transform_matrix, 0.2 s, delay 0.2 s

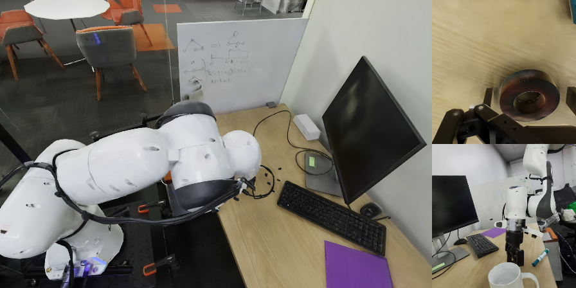R 586 175 8, 21 15 -97, -53 85 1, 86. Camera 230 -324 892, 27 62 -74, 95 -31 8
matrix: -0.823 -0.526 0.212 0.586 -0.506 0.850 0.146 0.175 -0.257 0.013 -0.966 0.008; gripper: 0.086

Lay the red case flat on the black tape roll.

matrix: -0.824 -0.526 0.210 0.586 -0.509 0.850 0.135 0.173 -0.250 0.004 -0.968 0.011
